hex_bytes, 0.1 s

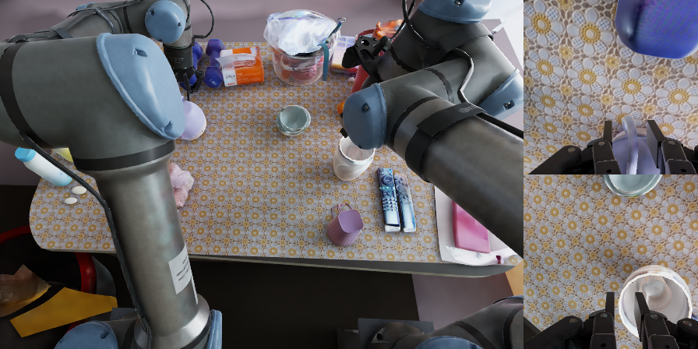R 178 555 374, -23 97 1, 82 19 54, 19. L -264 701 592, -15 94 -31, 97 19 12, 32. Camera 753, -3 90 43, 100 3 0

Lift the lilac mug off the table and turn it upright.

82179F7FD86B85E88EC778007FE7F68017F9800E37
